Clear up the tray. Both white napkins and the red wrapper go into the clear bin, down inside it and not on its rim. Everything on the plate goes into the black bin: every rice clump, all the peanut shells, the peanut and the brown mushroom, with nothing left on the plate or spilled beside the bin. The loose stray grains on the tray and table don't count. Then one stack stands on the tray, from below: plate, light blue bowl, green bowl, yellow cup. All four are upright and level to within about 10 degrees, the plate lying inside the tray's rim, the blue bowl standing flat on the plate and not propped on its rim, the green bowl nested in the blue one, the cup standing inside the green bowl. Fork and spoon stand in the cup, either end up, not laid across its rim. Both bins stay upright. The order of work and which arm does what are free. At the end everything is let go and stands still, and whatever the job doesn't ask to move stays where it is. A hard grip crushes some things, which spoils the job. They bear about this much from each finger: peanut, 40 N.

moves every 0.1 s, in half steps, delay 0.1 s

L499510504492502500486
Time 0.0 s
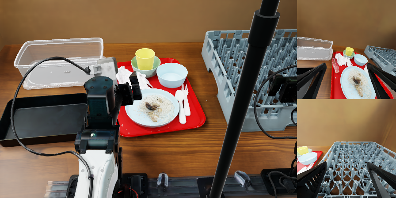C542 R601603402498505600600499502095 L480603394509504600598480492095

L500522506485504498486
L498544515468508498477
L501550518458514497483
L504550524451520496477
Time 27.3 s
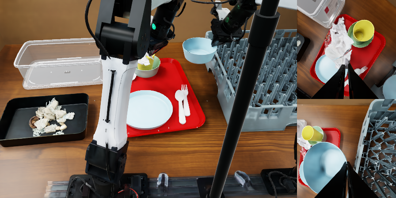C542 R558611452472588539595519526003 L502611436475593527577502564008

hold
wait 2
L485496504
L470492510502502499500
L439480527506506500500
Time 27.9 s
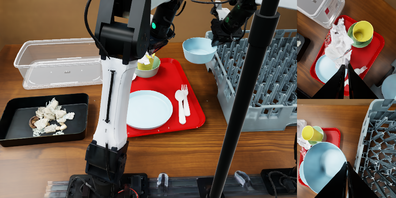C542 R558611452472588539595519526003 L502610436475593528577501564008

L406472537508510500500
R485502490500498500497 L382480546508514500500
R469504477500494500497 L376492547504518501500
R440508452500486500497 L375510543501522502500
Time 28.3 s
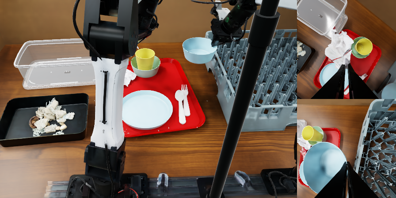C542 R557611452471587540595519526003 L484603445475589537577495564008

R411516422498480499497 L377522545499524502500
R393516400498476499497 L380526546498526501500
R392502396500476500497 L380532548498526501500
R397492399502478501497 L381534558499526498500
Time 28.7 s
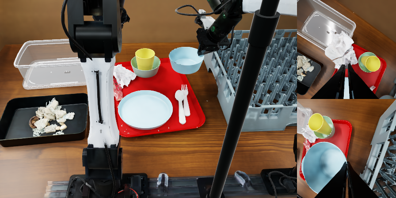C542 R540616440467588533590519539003 L461601451475587543580493559008

R402494402502480501497 L381540565499526498500
R402500402501480502497 L385546566499526498500
R404504401500480500497 L391546564499526496500
R416512408500484500497 L419562553494524493500
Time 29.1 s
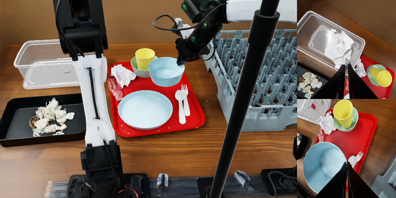C542 R524616428462588530584519551003 L442601459477585547583493555008

R427522418500486500497 L446580537487522491500
R456546441498494499497 L479610522479518489500
R479568458 L498626515476514486500
R496586470494502493497 L504638507477510485500
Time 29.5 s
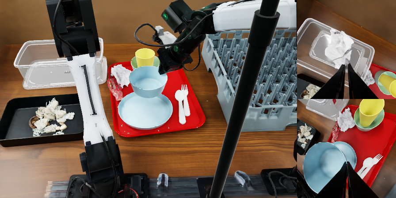C542 R509618417456585529578520559003 L432610464481588543587494549008

R503598472494502491497 L503642505480506487500
R505594472494502491497 L501626502482506488500
R507586473494502491497 L502622493480504489500
R510576475494502491497 L502602493485504490500
